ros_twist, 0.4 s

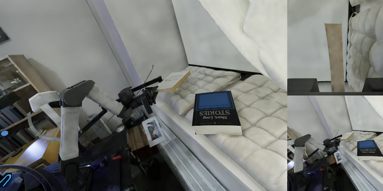R 484 296 146, 99 10 -2, -2 -2 -100, 19. Camera 400 -387 457, -1 91 -42, 90 -17 -39

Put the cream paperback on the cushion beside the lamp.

twist: {linear: {x: 0.012, y: -0.073, z: 0.005}, angular: {x: 0.00, y: 0.01, z: -0.06}}
gripper: {position: 0.000}
